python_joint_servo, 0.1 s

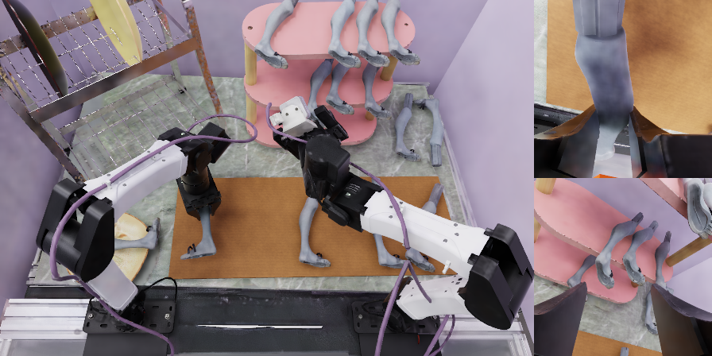R joints 49 75 54 17 45 -32, 347 -101 299, 100 8 -6, 10 -80 59, 67. L joints -33 92 70 -63 -6 -54, 228 146 98, 11 4 -99, 37 -93 0, 29. Camera -184 19 944, 52 -2 -86, 0 -100 3
right.servo_j([0.862, 1.311, 0.935, 0.291, 0.783, -0.567])
right.gripper.move(0.067)
left.servo_j([-0.568, 1.614, 1.216, -1.105, -0.097, -0.938])
left.gripper.move(0.029)

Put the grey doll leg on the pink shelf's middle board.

right.servo_j([0.936, 1.259, 0.858, 0.305, 0.848, -0.254])
right.gripper.move(0.068)
left.servo_j([-0.563, 1.629, 1.286, -1.160, -0.094, -1.010])
left.gripper.move(0.000)
